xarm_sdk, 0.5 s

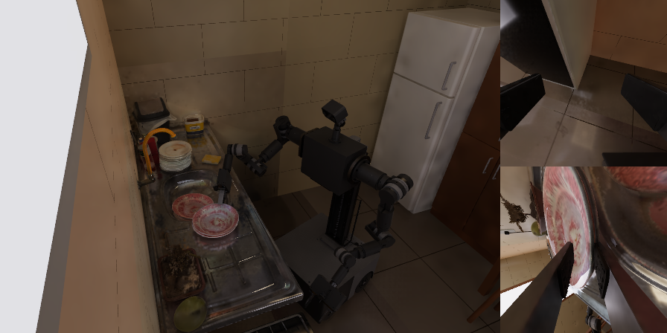R 684 -191 65, 60 54 -59, -44 -40 -81, 21. L 563 396 -287, 73 0 -68, 0 -100 0, 86. Base. Head -12 30. Camera 1354 924 1175, -50 -65 -56, -79 61 0
right.set_servo_cartesian([684.2, -191.0, 64.7, -126.4, 0.2, -47.9])
right.set_gripper_position(207)
left.set_servo_cartesian([563.4, 396.0, -286.7, -179.8, -46.9, -0.3])
left.set_gripper_position(850)
base.move(0.0, 0.0, 0.0)
head.move(-11.9, 30.0)

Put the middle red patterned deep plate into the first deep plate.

right.set_servo_cartesian([685.1, -189.2, 61.6, -126.4, 0.1, -47.9])
right.set_gripper_position(192)
left.set_servo_cartesian([563.4, 396.0, -286.8, -179.7, -46.9, -0.3])
base.move(0.0, 0.0, -0.1)
